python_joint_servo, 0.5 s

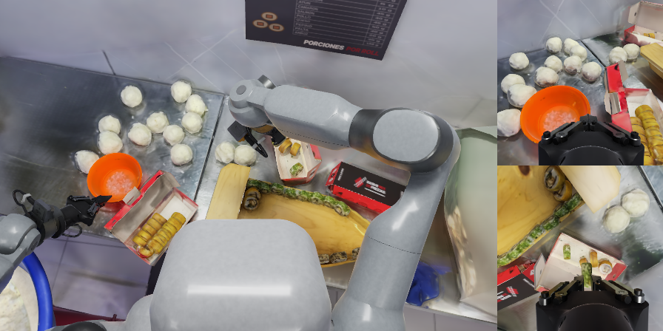R joints 58 71 -101 90 20 -23 -68, 552 -118 220, 24 -24 -94, 77 64 3, 13. L joints 144 -12 -86 -112 -59 13 21, 409 345 146, 61 -46 -64, -60 -80 0, 0. Camera -22 -46 1253, 43 1 -90, 0 -100 -1
right.servo_j([1.009, 1.247, -1.769, 1.564, 0.351, -0.404, -1.183])
right.gripper.move(0.013)
left.servo_j([2.512, -0.211, -1.503, -1.954, -1.026, 0.228, 0.372])
left.gripper.move(0.000)

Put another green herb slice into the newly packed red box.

right.servo_j([0.972, 1.245, -1.816, 1.567, 0.352, -0.408, -1.114])
right.gripper.move(0.011)
